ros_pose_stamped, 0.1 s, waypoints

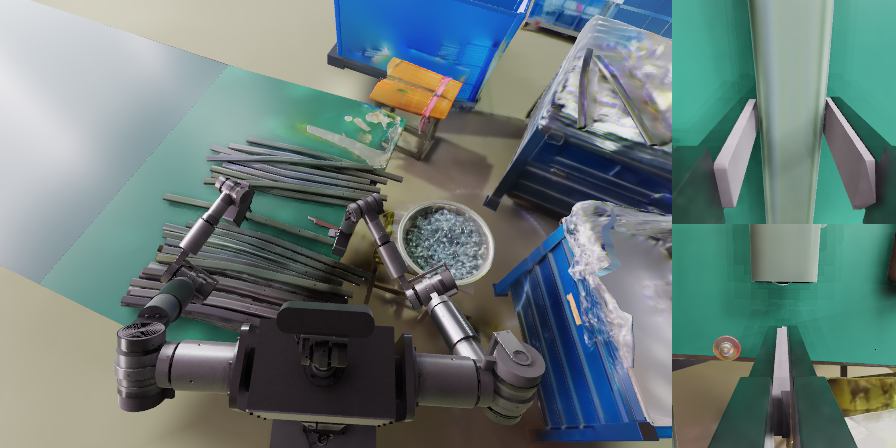R 531 -24 33, 12 11 -99, 96 -26 9, 0. L 638 350 26, 20 -6 -98, 94 -27 21, 30. Camera -127 -9 1345, 49 0 -87, 5 -100 3
right_pose: {position: {x: 0.5310, y: -0.0238, z: 0.0332}, orientation: {x: -0.788, y: -0.610, z: -0.084, w: 0.007}}
right_gripper: {position: 0.0000}
left_pose: {position: {x: 0.6381, y: 0.3497, z: 0.0256}, orientation: {x: 0.794, y: 0.598, z: 0.062, w: 0.085}}
left_gripper: {position: 0.0297}

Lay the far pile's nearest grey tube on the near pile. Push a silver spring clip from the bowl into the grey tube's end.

right_pose: {position: {x: 0.5132, y: -0.0648, z: 0.0532}, orientation: {x: -0.789, y: -0.609, z: -0.084, w: 0.009}}
right_gripper: {position: 0.0216}
left_pose: {position: {x: 0.6281, y: 0.3492, z: 0.0456}, orientation: {x: 0.795, y: 0.597, z: 0.063, w: 0.091}}
left_gripper: {position: 0.0000}
